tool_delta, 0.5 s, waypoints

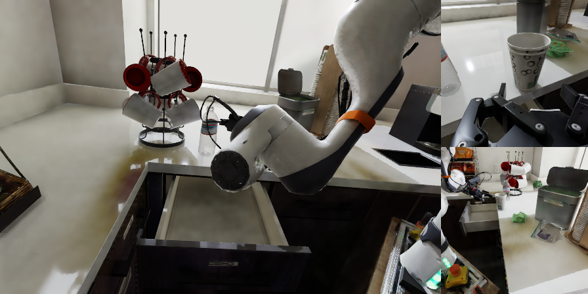R 153 292 606, 34 33 88, 93 3 -37, 89. Camera 369, 5 41 91, 99 -12 0

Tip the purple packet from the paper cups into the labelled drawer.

R489503499503509495500
